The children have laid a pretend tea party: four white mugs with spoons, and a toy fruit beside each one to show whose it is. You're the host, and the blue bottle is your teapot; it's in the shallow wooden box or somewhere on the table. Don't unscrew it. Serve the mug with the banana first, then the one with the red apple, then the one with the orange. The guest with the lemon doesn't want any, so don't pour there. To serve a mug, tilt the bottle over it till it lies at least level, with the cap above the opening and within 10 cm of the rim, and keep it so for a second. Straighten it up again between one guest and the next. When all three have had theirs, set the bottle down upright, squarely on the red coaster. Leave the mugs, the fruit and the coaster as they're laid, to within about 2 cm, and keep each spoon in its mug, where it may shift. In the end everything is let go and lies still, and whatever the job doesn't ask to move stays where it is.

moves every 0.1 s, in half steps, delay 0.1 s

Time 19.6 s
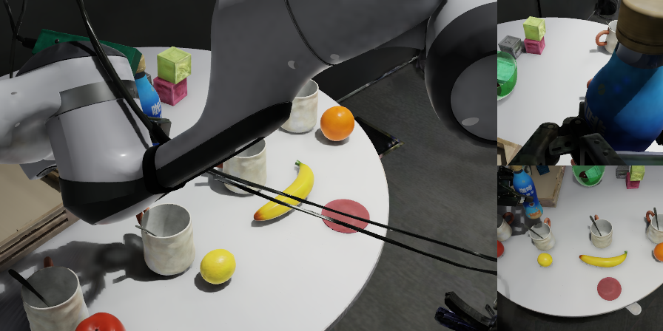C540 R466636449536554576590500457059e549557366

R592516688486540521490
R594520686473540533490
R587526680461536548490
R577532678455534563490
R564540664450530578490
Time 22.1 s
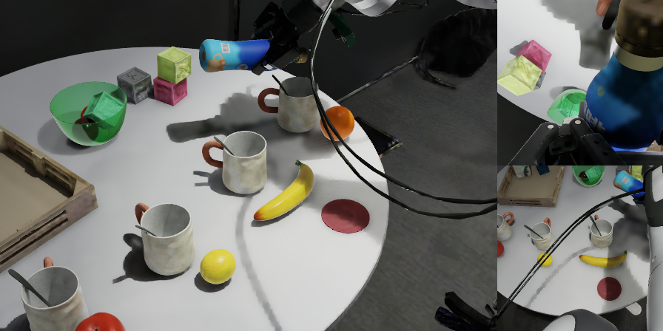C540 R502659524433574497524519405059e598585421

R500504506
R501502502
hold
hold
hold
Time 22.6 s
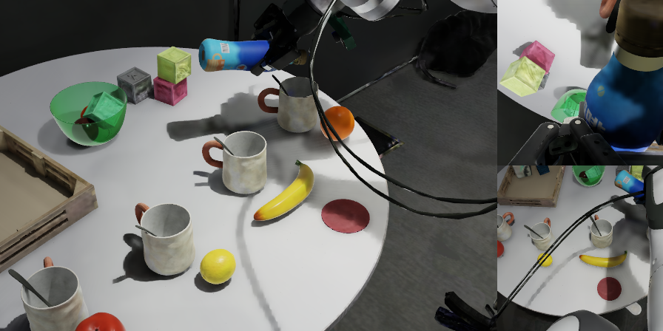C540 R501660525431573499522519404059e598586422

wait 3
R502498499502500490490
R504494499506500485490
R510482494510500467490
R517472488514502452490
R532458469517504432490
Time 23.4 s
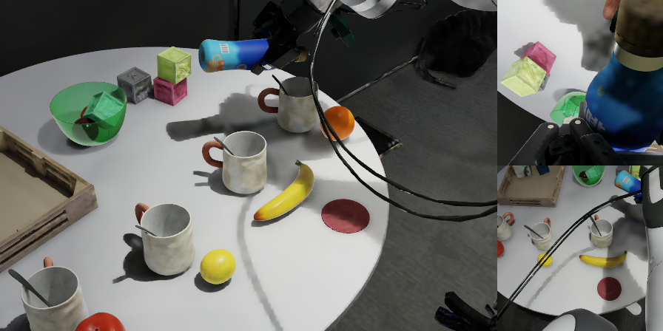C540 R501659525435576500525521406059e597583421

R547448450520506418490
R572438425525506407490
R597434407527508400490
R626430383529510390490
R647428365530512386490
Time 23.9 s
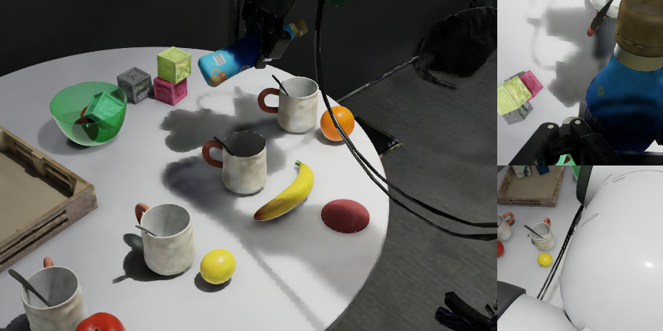C540 R505652516478597514538521410059e587564412

R659426350535514385490
R661426342536514387490
R657432339537512394490
R653436342537510402490
R639446355535508418490
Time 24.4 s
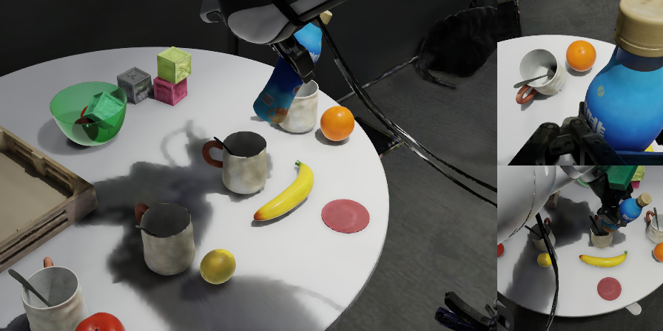C540 R528643486552579533548505412059e575543390

R627452369532506430490
R609466393527504451490
R594478412521504466490
R574500444517504482490
R558514465515504491490
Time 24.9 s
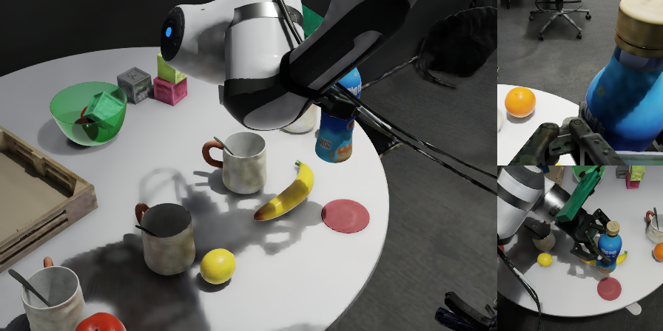C540 R542643465573555539549498413059e571538380

R540534487514504495490
R525552500513502499490
R512570509512502501490
R507584514512502501490
R504582517512502501490
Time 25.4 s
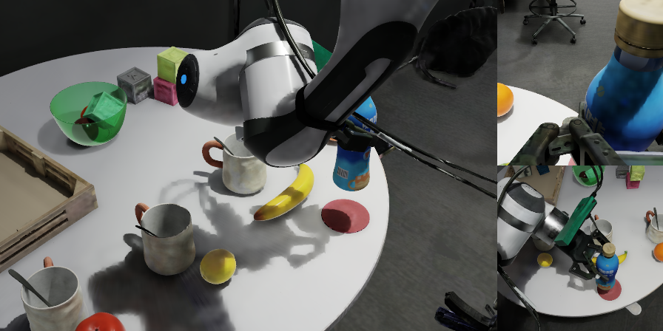C540 R548656460575553539548497412059e569540381

R501576521512502501490
R498560524514502501490
R493546527514502501490
R493532527514502501490
R491524527512502501490
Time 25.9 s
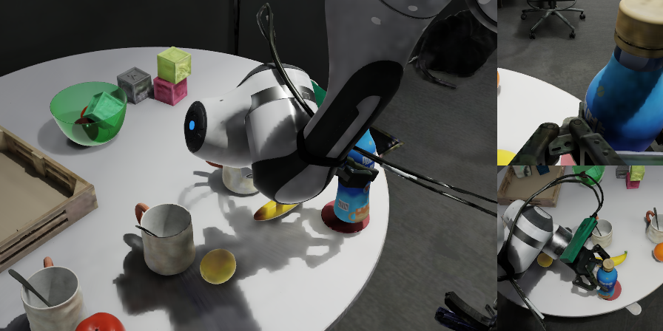C540 R549671459575553539548497412059e564547384

R491516527512502501490
R493512527512502501490
R493506527514502501490
R494504525514502501490
R494504525514502501490
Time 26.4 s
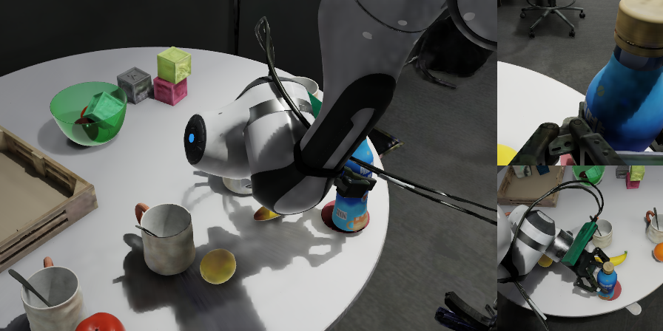C540 R549675459576552539548497412059e563551385

R494504525514502501490
R494504525514502501490
R494504525512502501490
R494504525512502503490
R493504527512502503490
R493504527512502503490
R493504527510502502490
R492504525510500502490
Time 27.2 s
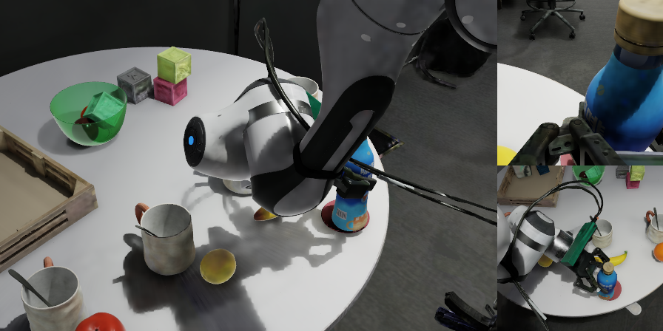C540 R549675459576552540547498412059e562551385

R493504521508500502490
R493504519508500502490
R494504515506500501490
R495504511
R497504505
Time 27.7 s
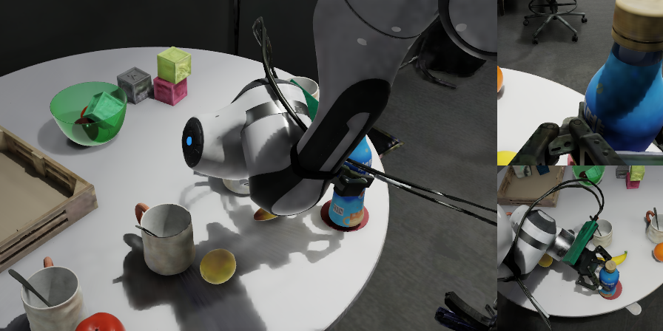C540 R549675462576550541547501412060e561553385

R499504504
R500504502
R500504502
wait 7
R500496502
R500490502
R500486502
R500482500
R503480497500500500490
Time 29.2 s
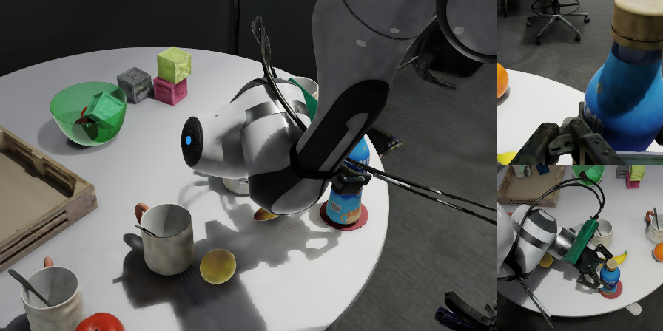C540 R548675463576550542547503412060e561553385

R505480495
R508480494501500496490
R510482492
R509484490
R509488490501502494490
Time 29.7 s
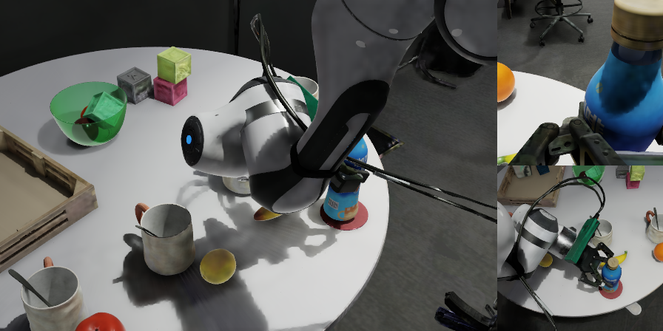C540 R547675465575550544548505412059e561554385

R508490492
R508494492
R510496492
R510500492
R510502492
R510504492
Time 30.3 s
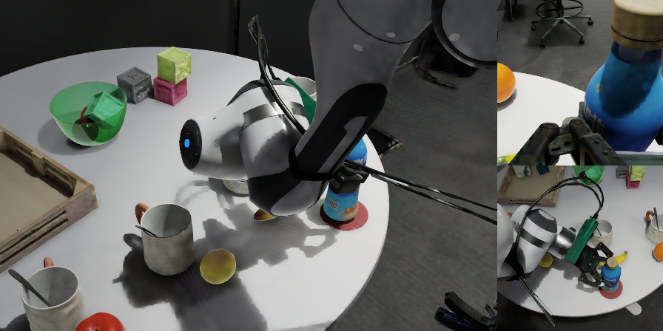C540 R547675465575549544548506412059e560554385

R510504492
R512504493
R512504493
R512504493
R512504493
R512504493
R512504493
R512504493
R512504493
R510504492
R510504492
R510504492
R510504492
R510504492499502498529
R510504492499502498529
R510502492499502498529
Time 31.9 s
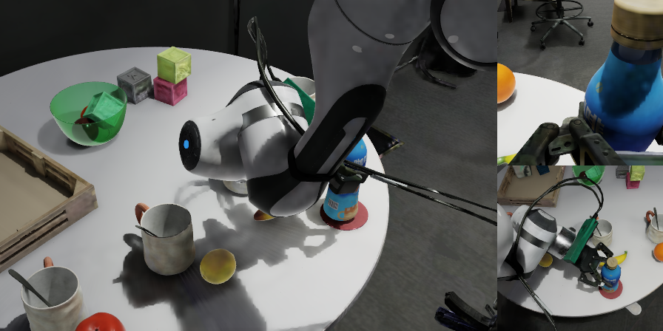C540 R547675465575548544548506412063e560555385

R509500488497502497522
R500486484496502499513
R488476481
R468458469
R449444454
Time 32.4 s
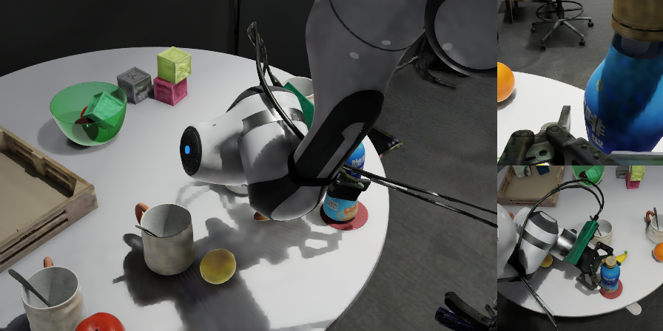C540 R547677466576548545548506412089e559556385

R433422438
R423406429495502497500
R425396430493502496500
R432392432491502496500
R452408443491504496500
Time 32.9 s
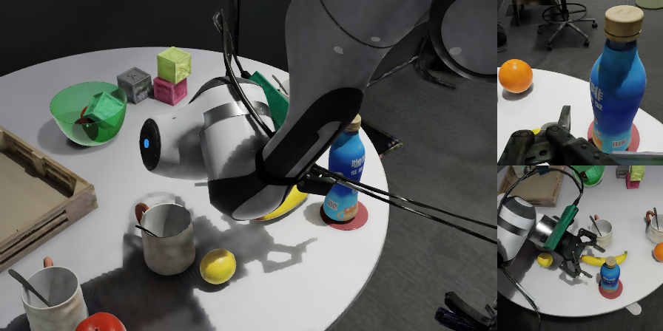C540 R533666459575547547548509413089e557554380

R470426453490504498500
R490450467488504497500
R504468474489504495500
R512478476489504495500
R512482476489504495500
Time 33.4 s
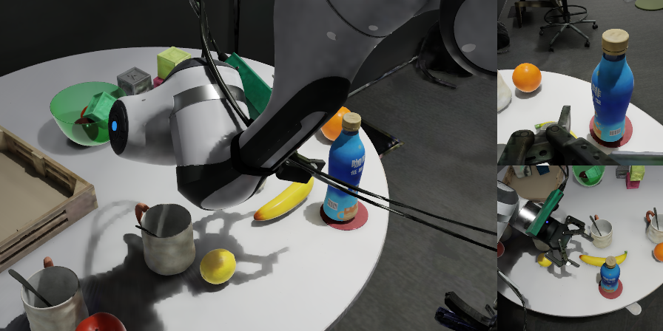C540 R526657455575548547548510413089e557551377

R512482476489504495500
R512482476489504495500
R507484479492502498500
R504486484
R502490490
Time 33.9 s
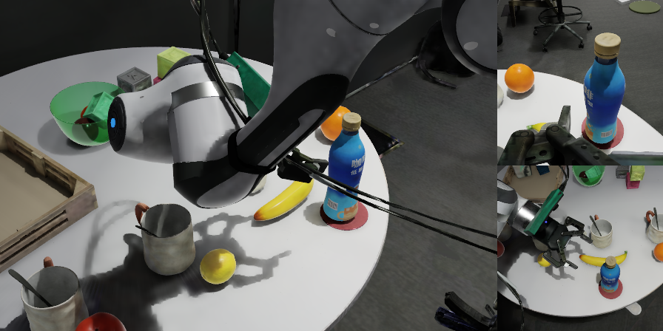C540 R527656453576548544547506412089e557551376

R505496495
R509502498
R508504500
R506504500
hold
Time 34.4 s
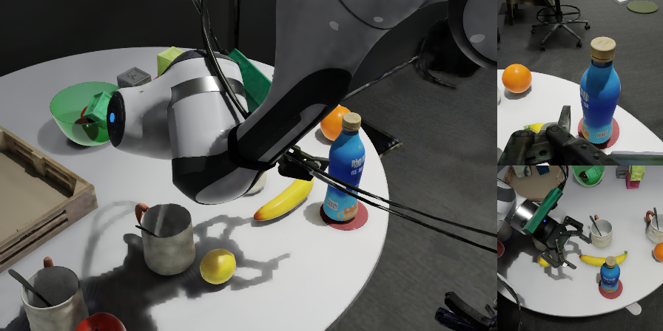C540 R527655452577548543547504412089e558550376

hold
R495502503
R495502503
R497502503
R497502503
R497502503
R499502504
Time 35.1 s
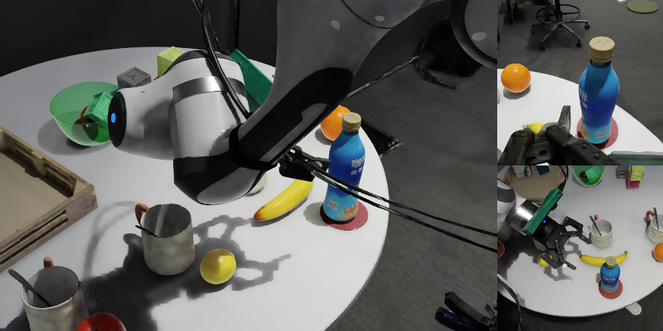C540 R527655452576548543547504412089e558549376

hold
hold
hold
hold
hold
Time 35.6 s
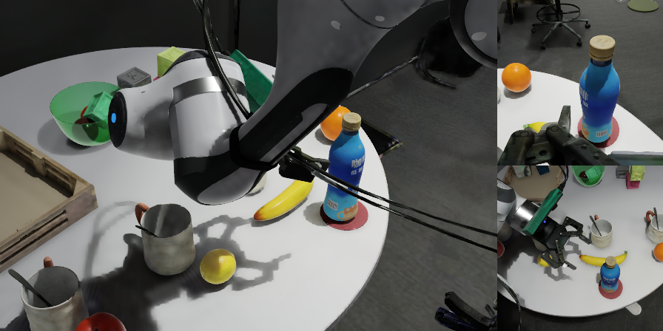C540 R527655452576549543547505412089e558549376

hold
hold
hold
hold
hold
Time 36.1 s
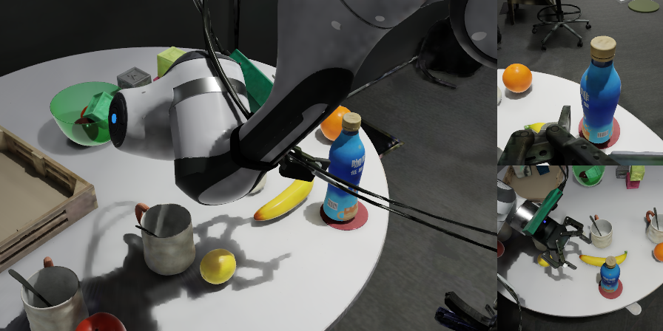C540 R527655452576548543547505412089e558549376

hold
hold
hold
hold
hold
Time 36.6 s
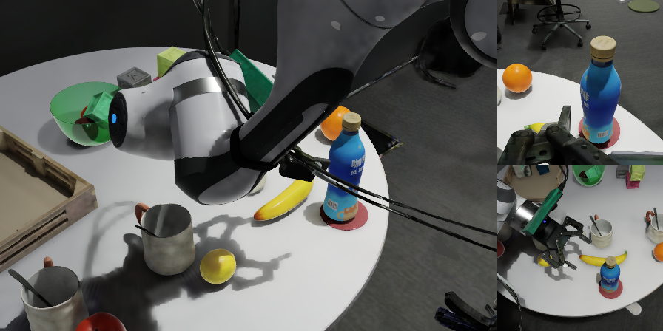C540 R527655452576548543547505412089e558549376

done
